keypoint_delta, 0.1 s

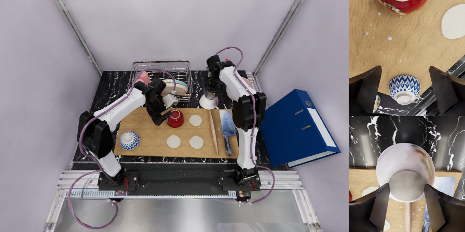R 208 733 580, 2 95 32, 100 -3 3, 55. L -104 716 413, 24 96 12, 47 0 -88, 77. Camera 854, -1 86 51, 100 1 0

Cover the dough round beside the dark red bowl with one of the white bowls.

R477480470510492522482496518 L474502487509501511484500506
